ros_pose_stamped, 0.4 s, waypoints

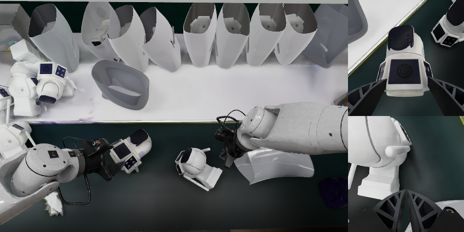R 326 -192 112, -7 24 -97, 88 -44 -17, 3. L 313 182 173, 34 -41 -85, -77 -64 0, 71. Camera 149 -4 856, 41 -1 -91, 0 -100 1
right_pose: {position: {x: 0.3262, y: -0.1917, z: 0.1119}, orientation: {x: -0.848, y: -0.516, z: -0.034, w: 0.119}}
right_gripper: {position: 0.0026}
left_pose: {position: {x: 0.3134, y: 0.1817, z: 0.1731}, orientation: {x: 0.871, y: -0.406, z: 0.249, w: 0.117}}
left_gripper: {position: 0.0715}

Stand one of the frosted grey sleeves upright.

right_pose: {position: {x: 0.3264, y: -0.1916, z: 0.1119}, orientation: {x: -0.848, y: -0.516, z: -0.034, w: 0.119}}
right_gripper: {position: 0.0020}
left_pose: {position: {x: 0.3222, y: 0.1838, z: 0.2087}, orientation: {x: 0.866, y: -0.423, z: 0.245, w: 0.110}}
left_gripper: {position: 0.0718}
